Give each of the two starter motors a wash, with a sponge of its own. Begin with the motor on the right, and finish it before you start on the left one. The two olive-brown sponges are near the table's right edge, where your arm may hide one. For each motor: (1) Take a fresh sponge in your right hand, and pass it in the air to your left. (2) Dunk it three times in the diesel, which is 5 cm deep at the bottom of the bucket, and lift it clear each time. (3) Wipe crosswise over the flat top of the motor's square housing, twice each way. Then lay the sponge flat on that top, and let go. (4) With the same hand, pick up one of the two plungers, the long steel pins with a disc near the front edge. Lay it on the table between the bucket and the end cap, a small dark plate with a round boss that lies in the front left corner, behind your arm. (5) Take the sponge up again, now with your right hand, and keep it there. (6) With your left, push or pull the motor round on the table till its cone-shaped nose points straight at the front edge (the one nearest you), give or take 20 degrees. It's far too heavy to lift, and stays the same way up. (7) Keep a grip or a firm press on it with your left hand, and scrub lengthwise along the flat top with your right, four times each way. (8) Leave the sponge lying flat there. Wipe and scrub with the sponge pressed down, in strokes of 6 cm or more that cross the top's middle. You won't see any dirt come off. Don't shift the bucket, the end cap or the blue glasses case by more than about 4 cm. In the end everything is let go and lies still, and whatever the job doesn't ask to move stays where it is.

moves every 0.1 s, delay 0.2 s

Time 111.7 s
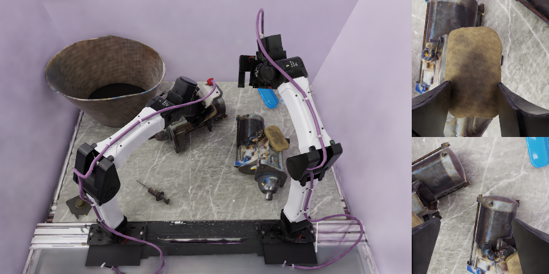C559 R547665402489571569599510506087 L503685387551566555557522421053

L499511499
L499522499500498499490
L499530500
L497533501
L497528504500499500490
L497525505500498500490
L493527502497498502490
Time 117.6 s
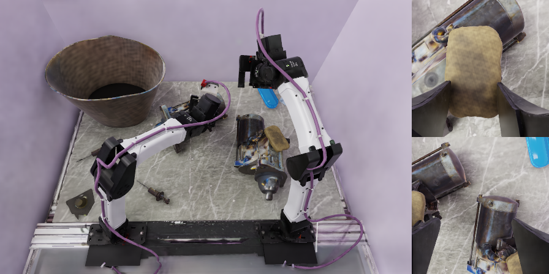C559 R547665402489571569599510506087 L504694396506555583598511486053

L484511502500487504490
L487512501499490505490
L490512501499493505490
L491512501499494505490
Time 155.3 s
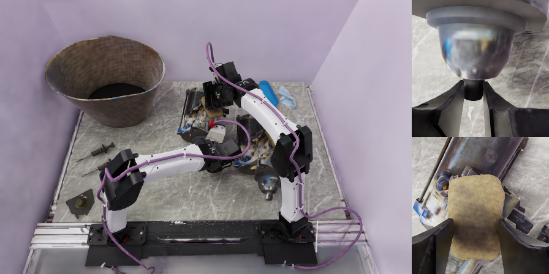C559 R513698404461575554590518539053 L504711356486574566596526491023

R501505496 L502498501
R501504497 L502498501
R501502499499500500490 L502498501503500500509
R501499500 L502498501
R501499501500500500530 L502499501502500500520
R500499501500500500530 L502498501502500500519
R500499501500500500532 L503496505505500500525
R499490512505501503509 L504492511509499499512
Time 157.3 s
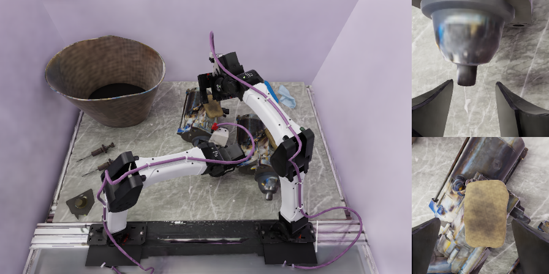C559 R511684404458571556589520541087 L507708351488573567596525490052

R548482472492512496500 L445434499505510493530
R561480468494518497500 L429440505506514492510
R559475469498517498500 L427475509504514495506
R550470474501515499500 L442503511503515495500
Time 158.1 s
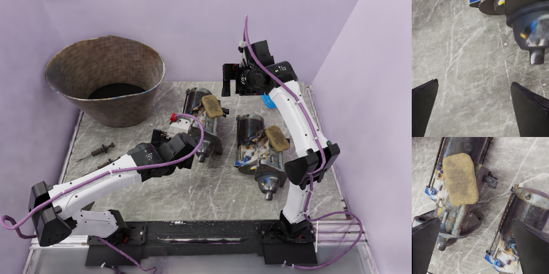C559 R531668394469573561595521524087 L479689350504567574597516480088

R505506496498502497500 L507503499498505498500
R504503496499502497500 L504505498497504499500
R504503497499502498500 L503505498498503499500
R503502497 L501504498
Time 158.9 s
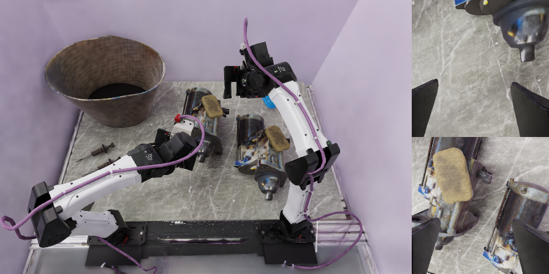C559 R533670393473576559596519520087 L482690350512568573595514472088

R500495499 L498498501
R500495499 L499498500
R500496499 L499498500
R499497500
hold
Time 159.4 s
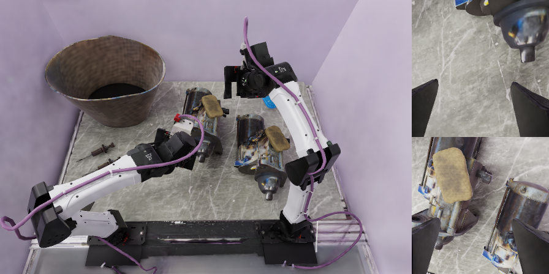C559 R533670393473576560596519520087 L482690350512568573595513472088

hold
hold
hold
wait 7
R499502500
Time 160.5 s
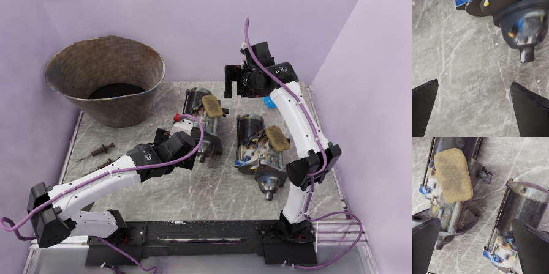C559 R533669393473575560596519520087 L482690350512567573595513472088

R499503500
R499503500
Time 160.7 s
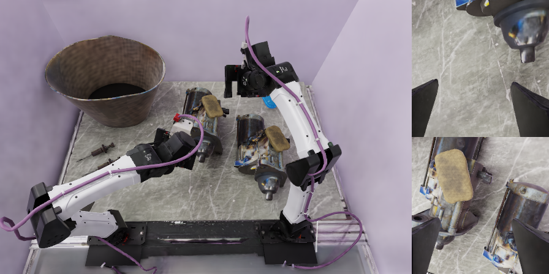C559 R533669393472575560596519520087 L482690350512567573595513473088

done
